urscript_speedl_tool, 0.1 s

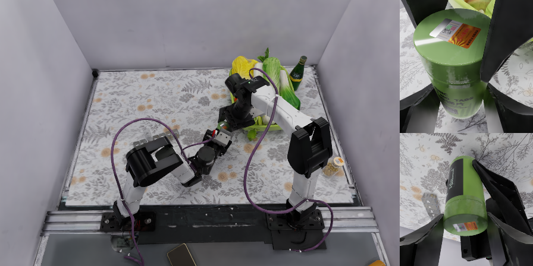R 78 813 510, -18 98 9, 40 16 -90, 48. L 60 881 516, 41 7 91, 89 21 -41, 49. Camera 950, -2 86 51, 100 2 0

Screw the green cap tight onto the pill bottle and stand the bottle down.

speedl(in_tool([0.000, 0.000, 0.000, 0.05, -0.01, 0.01]), a=5) # right
rq_move(243) # right
speedl(in_tool([0.000, 0.000, 0.000, 0.00, 0.00, 0.00]), a=5) # left
rq_move(237) # left
